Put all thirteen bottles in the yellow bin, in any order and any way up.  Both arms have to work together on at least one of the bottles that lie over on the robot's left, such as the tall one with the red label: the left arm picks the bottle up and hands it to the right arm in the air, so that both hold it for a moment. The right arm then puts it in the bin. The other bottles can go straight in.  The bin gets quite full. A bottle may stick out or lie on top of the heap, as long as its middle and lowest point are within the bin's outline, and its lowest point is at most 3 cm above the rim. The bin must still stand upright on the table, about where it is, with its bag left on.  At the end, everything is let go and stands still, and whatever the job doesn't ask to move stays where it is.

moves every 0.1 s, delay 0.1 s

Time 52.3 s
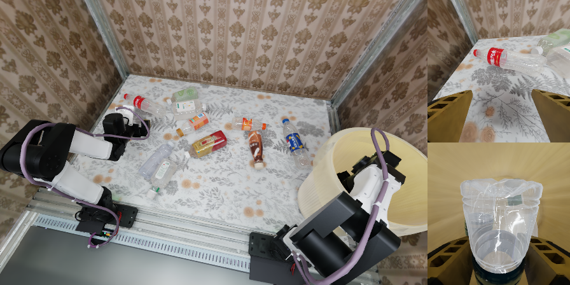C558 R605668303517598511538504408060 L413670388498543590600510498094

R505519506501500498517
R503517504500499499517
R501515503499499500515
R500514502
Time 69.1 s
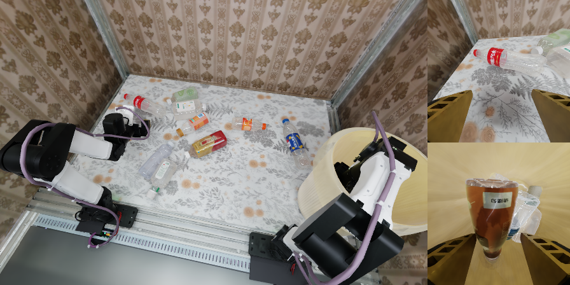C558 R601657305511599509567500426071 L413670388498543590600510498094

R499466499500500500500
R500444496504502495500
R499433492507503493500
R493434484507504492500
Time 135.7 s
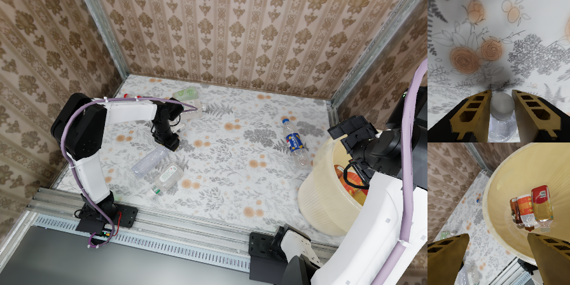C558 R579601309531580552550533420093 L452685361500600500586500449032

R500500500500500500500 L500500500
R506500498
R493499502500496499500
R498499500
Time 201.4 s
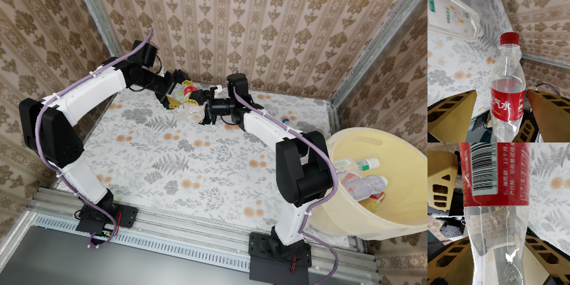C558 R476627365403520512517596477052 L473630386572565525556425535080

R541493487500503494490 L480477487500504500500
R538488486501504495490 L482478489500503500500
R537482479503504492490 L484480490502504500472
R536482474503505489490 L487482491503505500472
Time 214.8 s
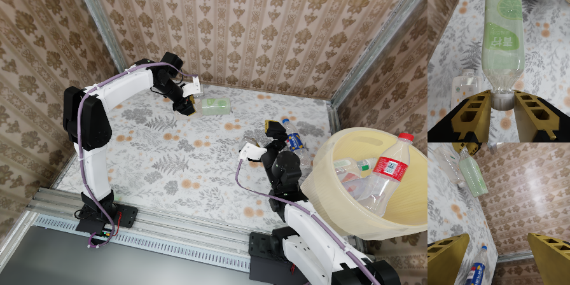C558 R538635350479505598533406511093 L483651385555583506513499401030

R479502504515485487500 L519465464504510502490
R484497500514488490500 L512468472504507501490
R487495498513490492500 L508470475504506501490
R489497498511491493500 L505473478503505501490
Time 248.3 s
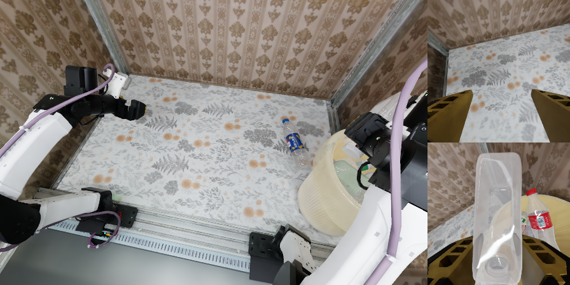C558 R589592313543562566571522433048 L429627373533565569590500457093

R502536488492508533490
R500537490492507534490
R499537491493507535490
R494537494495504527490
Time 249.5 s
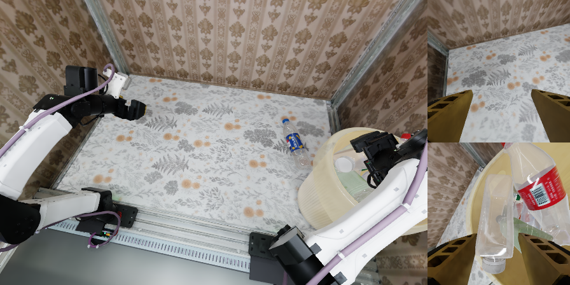C558 R595610309522581554547539421064 L429627373533565569590500457093

R492510498498500507500
R493509498498500506500
R494493491498499500500
R495480483497499495500
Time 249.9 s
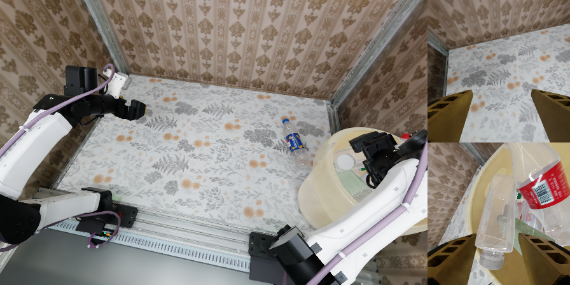C558 R594611309520582554545541421064 L429627373533565569590500457093

R496471480496499491500
R498467481494497484500
R501474482490496481500
R502485485490497485500
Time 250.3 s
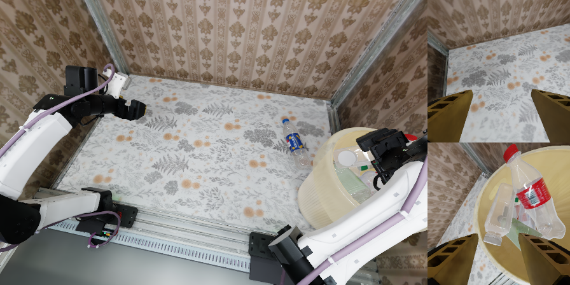C558 R594602306528579555549537421064 L429627373533565569590500457093

R504486485489497483500
R505485485490498482500
R505482485490498480500
R504484487493499484500
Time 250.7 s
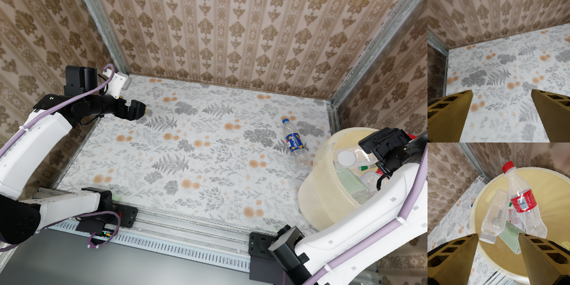C558 R595599303537578550556524421064 L429627373533565568590500457093

R505484489494499485500
R507485491494499486500
R508484492494499485500
R508482492494499485500
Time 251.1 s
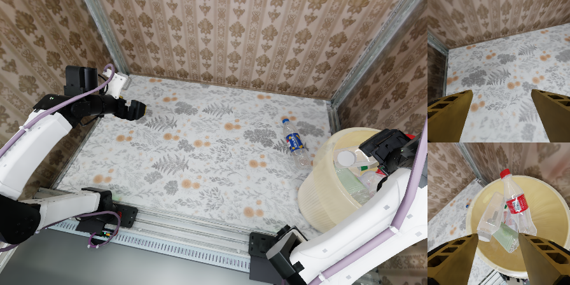C558 R595596301543577547559515421064 L429627373533565568590500457093

R508481492495499484500
R508480492496500484500
R507483494497500487500
R508485496498500489500
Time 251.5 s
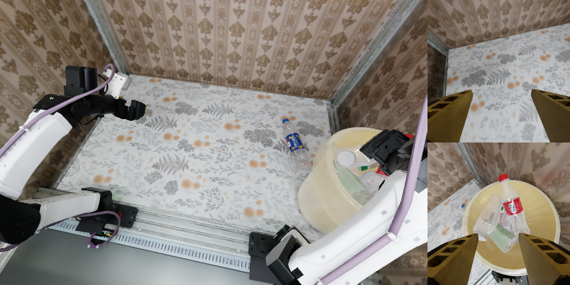C558 R595594299549575545561507421064 L429627373533565568590500457093

R508486498499500491500
R508487498499501491500
R508487498499501492500
R508487499500501492500
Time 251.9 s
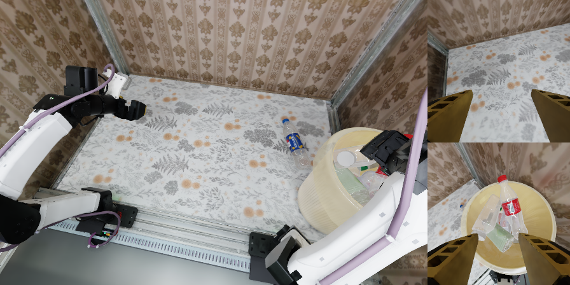C558 R595594298550574544562505421064 L429627373533565568590500457093

R506489500500500493500
R505494500500500496500
R503497500
R501498500
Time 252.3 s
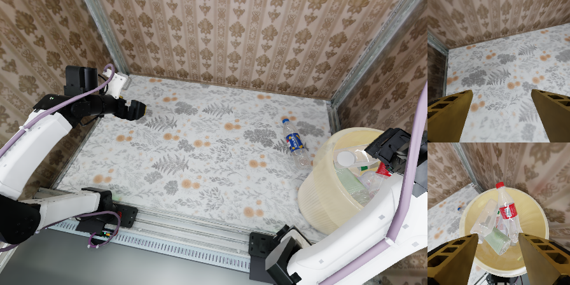C558 R597591298555571544562501421064 L429627373533565568590500457093

hold
hold
hold
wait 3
R497506514494494499528
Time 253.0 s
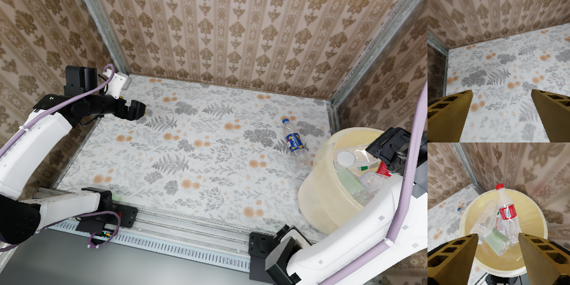C558 R597590298555570544562501422064 L429627373533565568590500457093

R494510528489489497528
R493514538485485495515
R499517538483489494500
R502518537482491492500
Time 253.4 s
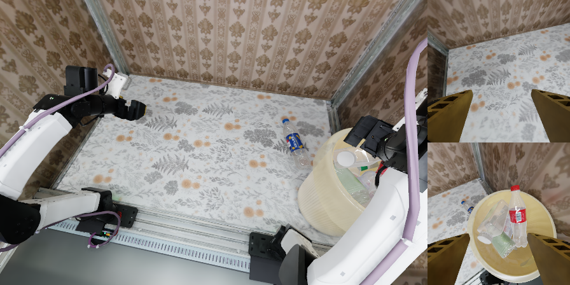C558 R592593307550573547575491434092 L429627373533565568590500457093

R501517536482491491500
R500516535483491490500
R499514533484491489500
R498514533484490489500
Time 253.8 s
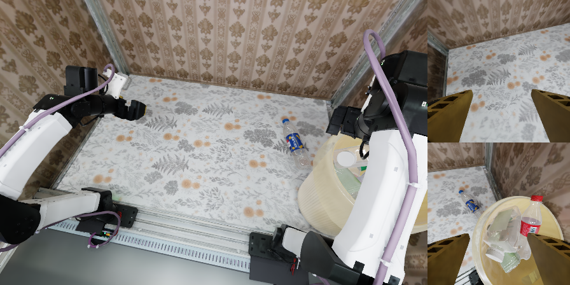C558 R591600322548578539582475449092 L429627373533565568590500457093

R498516534484489490500
R498519534483489491500
R497521533484488491500
R496524532484488492500
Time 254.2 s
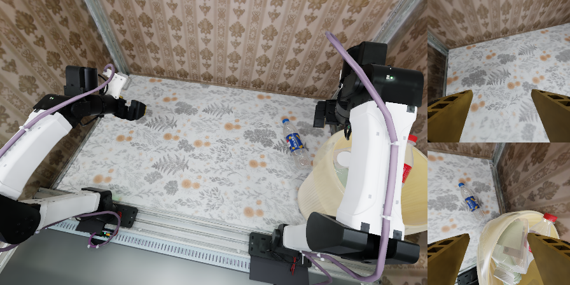C558 R589605334549580533586461466092 L429627373533565568590500457093

R496526531484488492500
R497531529485489494500
R497535527485489495500
R498535523487491497500
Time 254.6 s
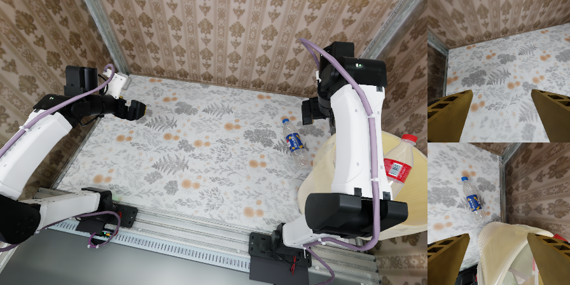C558 R586613344550582529587454483092 L429628373533565568590500457093

R498542517487492499500
R497549514487493500500
R496552512487493502500
R495554512488493504500
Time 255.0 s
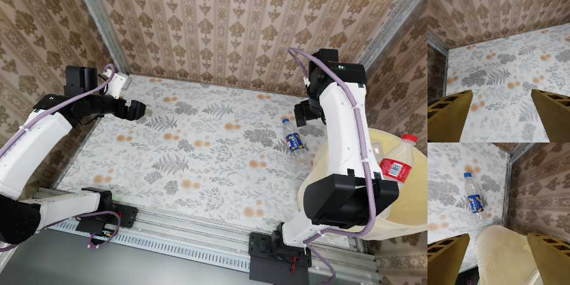C558 R586623350549583526587451493092 L429628373533565568590500457093

R495555512490493505500
R494556509490494506500
R494557508491494507500
R494557507491495508500
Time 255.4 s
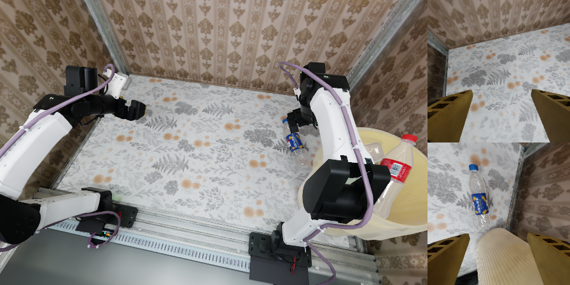C558 R585636354545586522588453502092 L429628373533565568590500457093

R495556505492495508500
R497544502493496506500
R498539500494497506500
R497535499494498506500
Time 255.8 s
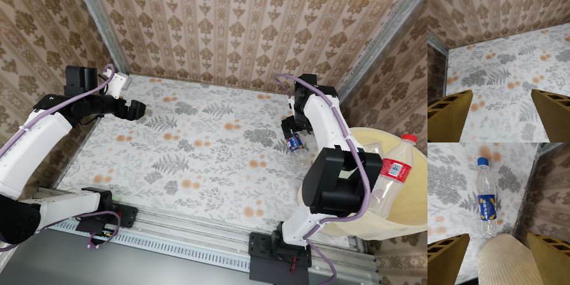C558 R584649357540589521590458508092 L429628373533565568590500457093

R497536497493498506500
R497536495492498505500
R497533493492498505500
R497529492492499505500
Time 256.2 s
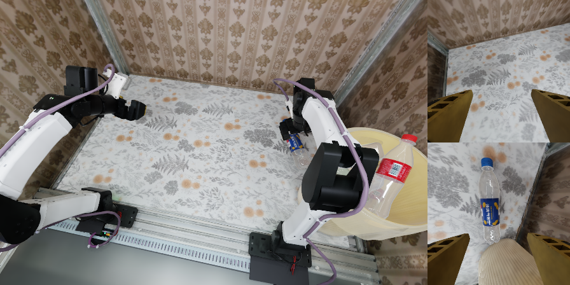C558 R584654359537590522591460510092 L429628373533565568590500457093

R498527491493499504500
R498528491492499504500
R497528490492499504500
R497528490492499505500
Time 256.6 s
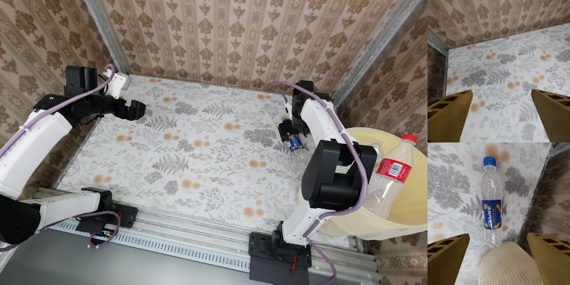C558 R584657360536591522591461511092 L429628373533565568590500457093

R497525488492500504500
R498522488492500504500
R498520488492500504500
R498519487492500504500
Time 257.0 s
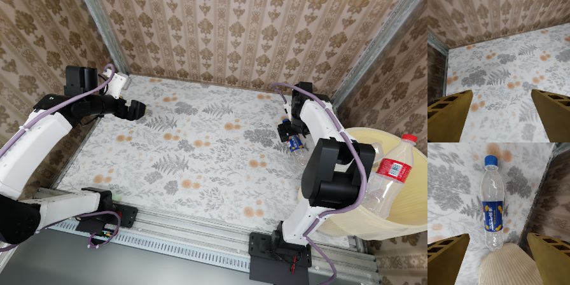C558 R584659361535591522592462512092 L429628373533565568590500457093

R498519487492500503500
R497518487492500503500
R497517488493500503500
R498512490495500502500
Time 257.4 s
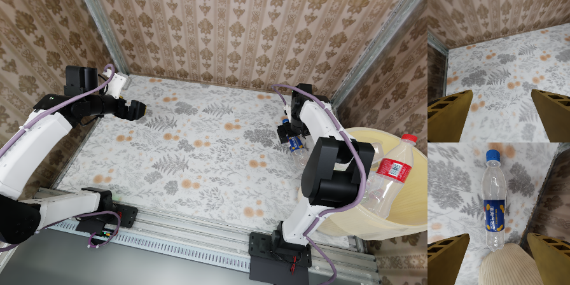C558 R584662360534592519592463513092 L429628373533565568590500457093

R499506492496500501500
R499501495
R499500497
R499499498
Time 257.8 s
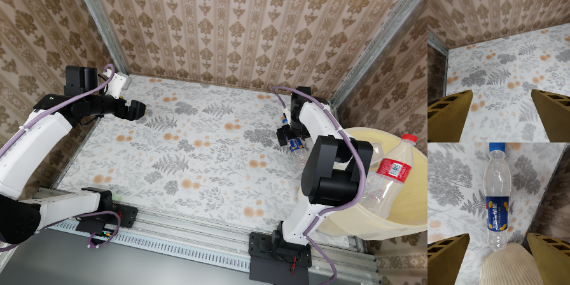C558 R584664358533593517593465513092 L429628373533565568590500457093

hold
hold
hold
R500498501
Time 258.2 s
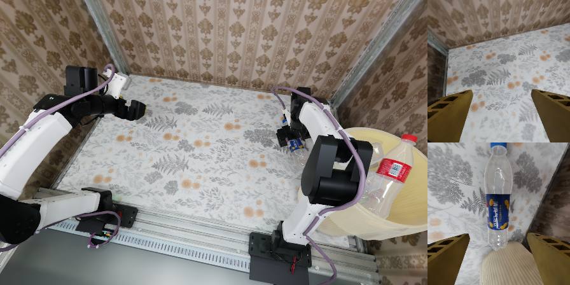C558 R584664357533593515593465514092 L429628373533565568590500457093

R500498502
R500498502
R500498502
R500498502
R500498502
R501498502
R501498502
R501498502
R501498502
R501499501
hold
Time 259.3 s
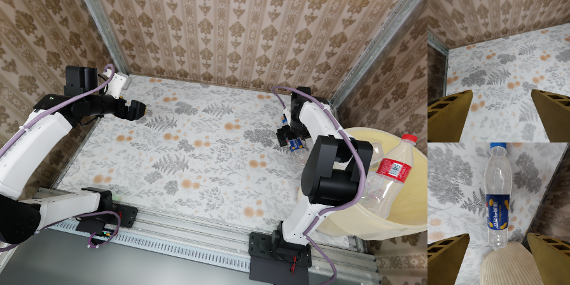C558 R584664358533593515593465514092 L429628373533565568590500457093

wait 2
R506514502501501500500
R512527503501503500500
R515538503500504500500
R518547502500503500500
R518548505
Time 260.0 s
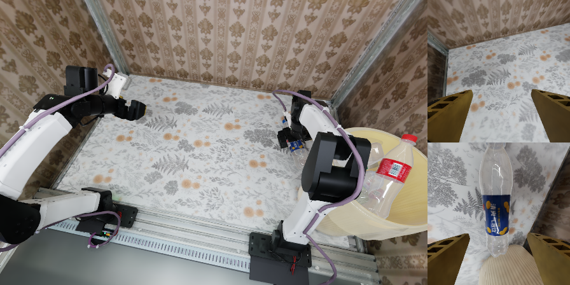C558 R586670358533593514593466512092 L429628373533565568590500457093

R515539506
R511527508503500500500
R506517507503500500500
R503510504503500500500
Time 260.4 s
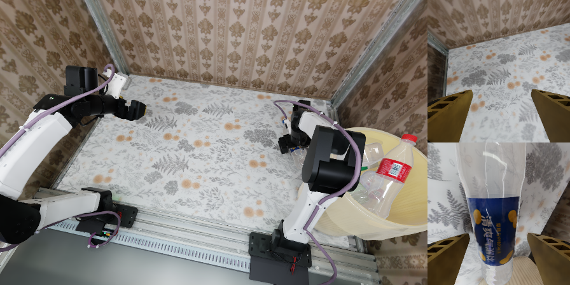C558 R590681359533593512593465511092 L429628373533565568590500457093

R502508501
R502507499
R501508497
R501508497
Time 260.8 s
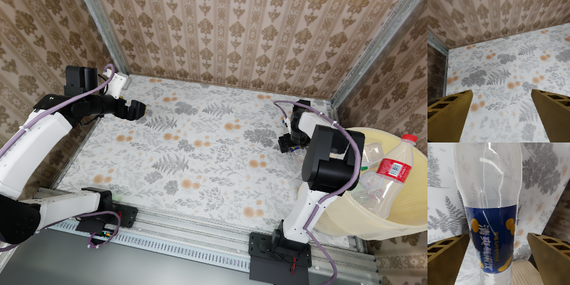C558 R591681360534593514593465511092 L429628373533565568590500457093

R501508496
R501506497
R500504499
R499502501501499501460
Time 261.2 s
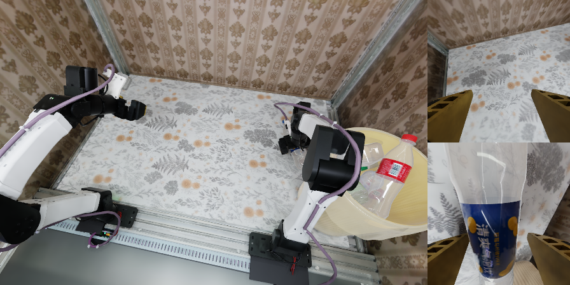C558 R591683359534593514593465510092 L429628373533565568590500457093

R499501500500499501460
R499501500500500501460
R499500500500500501460
R499500500500500501460
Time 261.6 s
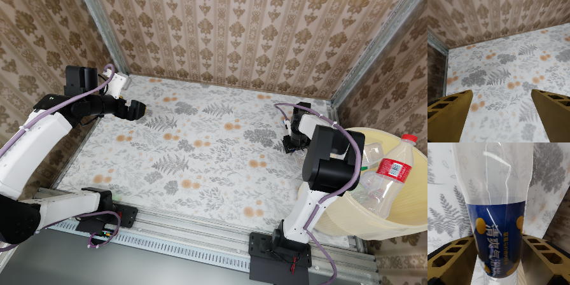C558 R591683359534593515593465511057 L429628373533565568590500457093

R499500500500500500460
R499500499500500500460
R496475499
R493451499500499499490
R493427502502498496490
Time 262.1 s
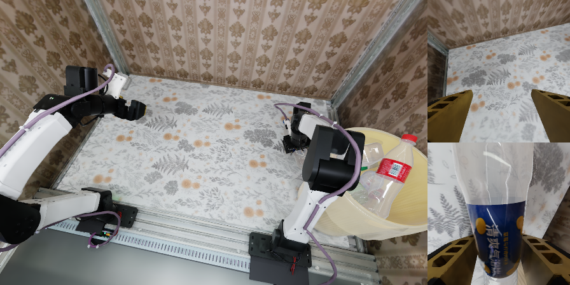C558 R591683359533593514593465511057 L429628373533565568590500457093

R495407506505497493490
R496422502505498493490
R497447496503499494490
R499474489498500495490
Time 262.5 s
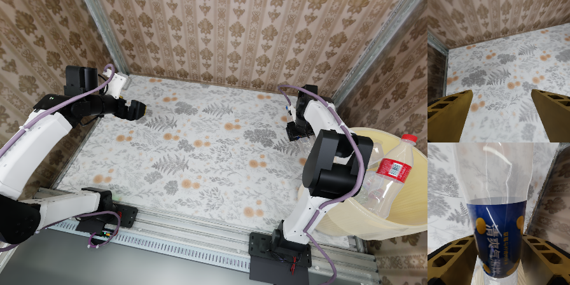C558 R590664363534592520592463511057 L429628373533565568590500457093

R500484489497500496490
R501483493499500495490
R501482496501500495490
R501482498502500496490
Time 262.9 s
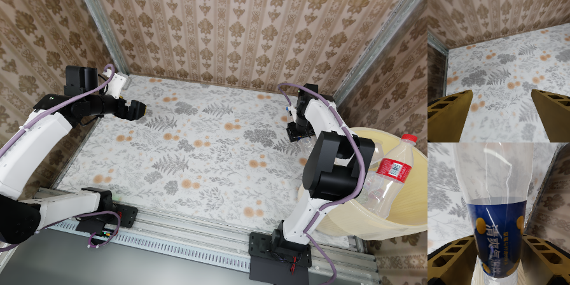C558 R590663361535592516592463512057 L429628373533565568590500457093

R501483500503500497490
R502486502503500498490
R502492502
R500498502
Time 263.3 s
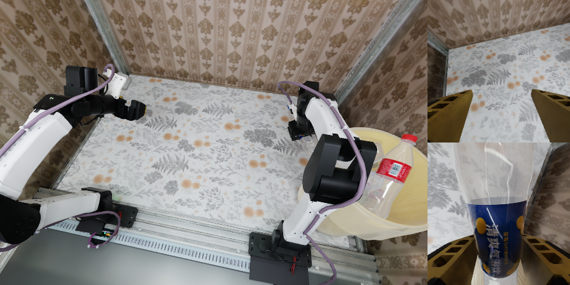C558 R590659360538591518591460511057 L429628373533565568590500457093

hold
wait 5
R500477503501499497490
R501453506503497494490
R502433508505496491490
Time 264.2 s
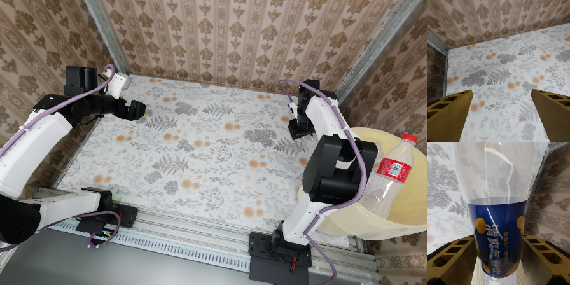C558 R590655361538590519590459512057 L429628373533565568590500457093

R503428504504496490490
R504429497502496489490
R505430494501496489490
R507434490501496489490
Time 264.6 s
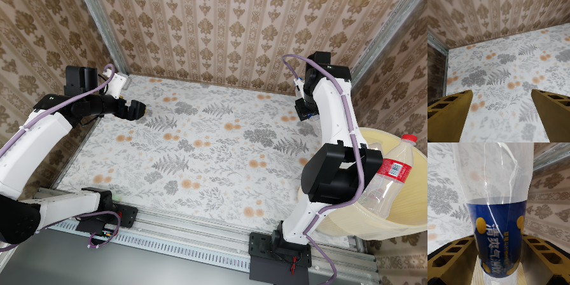C558 R590630367546583531585449511057 L429628373533565568590500457093

R509437488500496489490
R512449479498497491490
R515457473497498493490
R518478467494500497490
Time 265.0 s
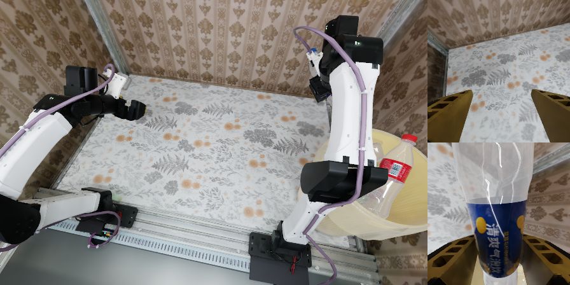C558 R591602363553574542579439509057 L429628373533565568590500457093

R521489463494502501490
R521495461495502503490
R517492459499502506490
R513489457503501507490
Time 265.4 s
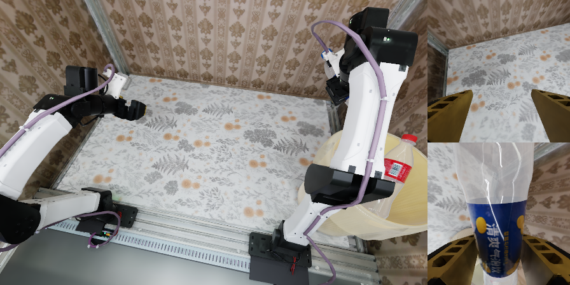C558 R598597352555575538578438509057 L429628373533565568590500457093

R511493458504501509490
R510503460503502511490
R509509464503502513490
R508513466503502514490
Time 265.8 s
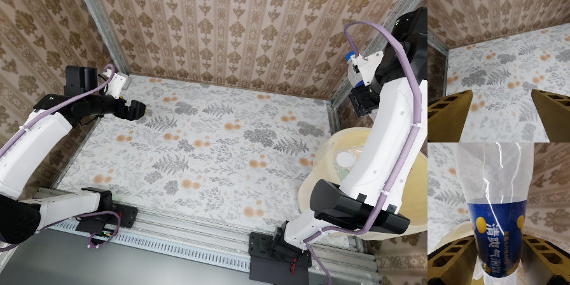C558 R604591336553575538581442501057 L429628373533565568590500457093

R506516467504502515490
R504517467505503515490
R503518467506503516490
R501520469507503516490
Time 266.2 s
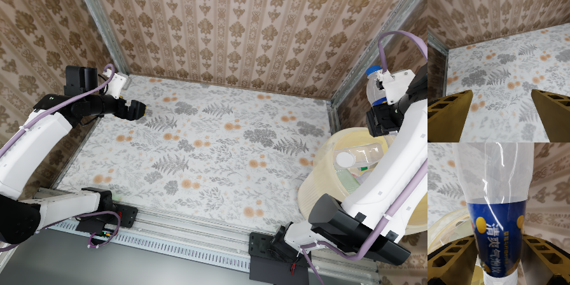C558 R608593321548580536587451492057 L429628373533565568590500457093

R500524471507503516490
R498527474507502516490
R498528476507503516490
R498529477508503515490
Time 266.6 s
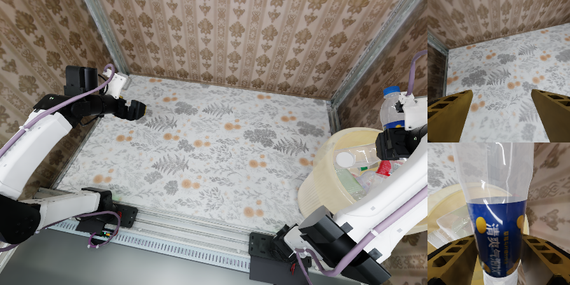C558 R609599307541585534591464481057 L429628373533565568590500457093

R496532478509504515490
R495533479510504515490
R497531492509501510490
R499530503508498506490
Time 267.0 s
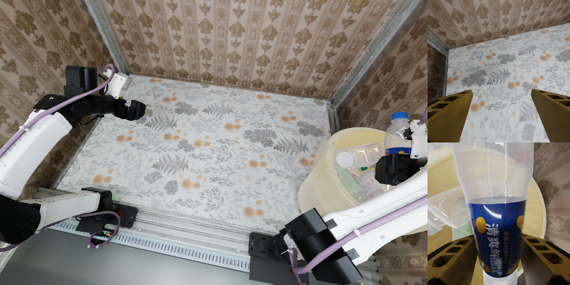C558 R608609295532588534593478469057 L429628373533565568590500457093

R502524510507496502490
R503519509505497501490
R505511508504498500517
R505507507504498500517
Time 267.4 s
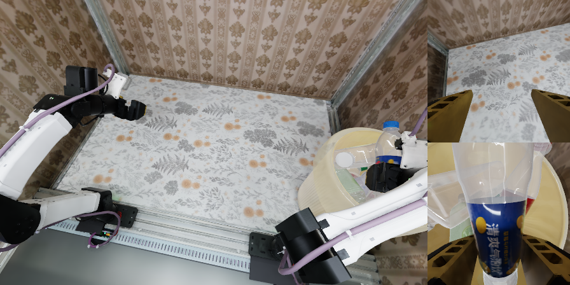C558 R607615295529589537594482470057 L429628373533565568590500457093

R505506507504499501515
R505506507504499501500
R505506507504498501500
R505506507504499501500
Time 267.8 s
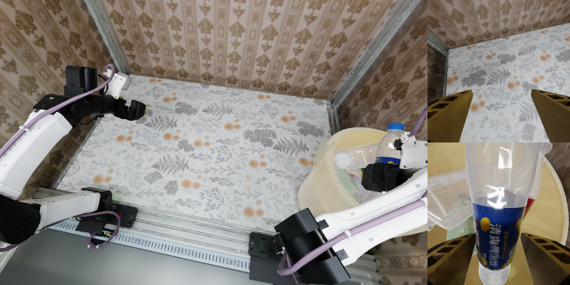C558 R607616295529588537594481471072 L429628373533565568590500457093

R496482505505501498500
R488458502506504495500
R481443502509509490500
R473444503510513489500
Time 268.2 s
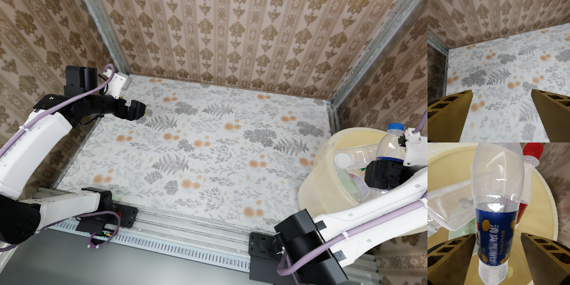C558 R607609296535584541592477469072 L429628373533565568590500457093

R469456502511516491500
R472459498512520490500
R486471493508519493500
R499484490505517496500
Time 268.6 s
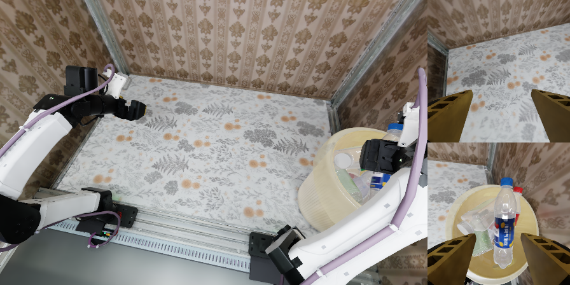C558 R596594301547573549587470461072 L429628373533565568590500457093

R509493490502515499500
R509496493500511499500
R508497495500507499500
R507497496500506499500
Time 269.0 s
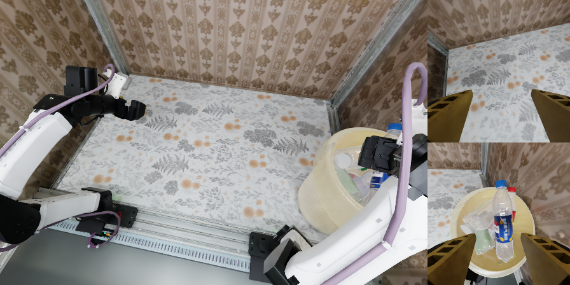C558 R595591299553571547582470452072 L429628373533565568590500457093

R505496497500504499500
R503496499
R502497499
hold
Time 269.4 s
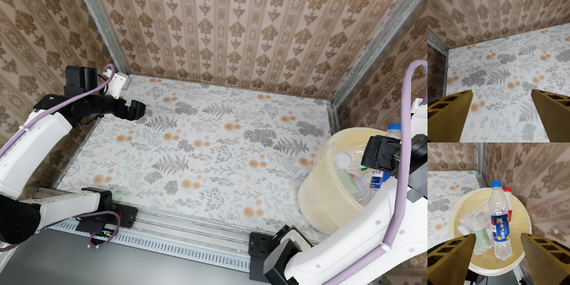C558 R596590298556569545580469448072 L429628373533565568590500457093

R501503501
R500502501
hold
hold
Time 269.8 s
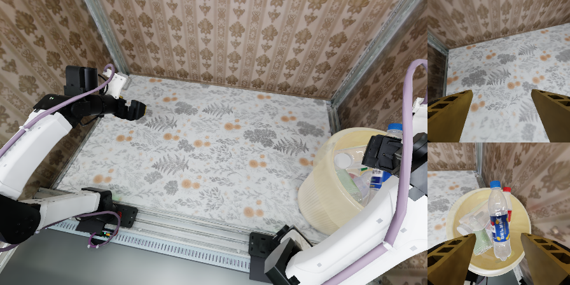C558 R597590298556570545580469448072 L429628373533565568590500457093

hold
hold
hold
hold
